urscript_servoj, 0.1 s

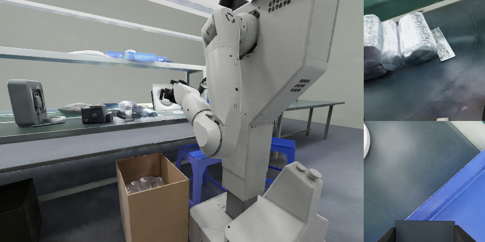R joints -61 -44 65 80 -48 -54 26, 748 -153 108, 37 41 -83, 74 -67 -1, 43. L joints -26 16 2 -141 -3 45 1, 443 259 144, 94 3 -35, -8 -95 -30, 90. Camera -498 652 206, 86 -47 -20, -48 -88 0
servoj([-1.0666, -0.7599, 1.1426, 1.3966, -0.8318, -0.9441, 0.4515]) # right
rq_move(132) # right
servoj([-0.4590, 0.2797, 0.0264, -2.4559, -0.0542, 0.7842, 0.0188]) # left
rq_move(1) # left

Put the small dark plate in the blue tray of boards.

servoj([-1.0603, -0.7457, 1.1247, 1.3285, -0.9189, -0.9248, 0.3616]) # right
rq_move(168) # right
rq_move(2) # left
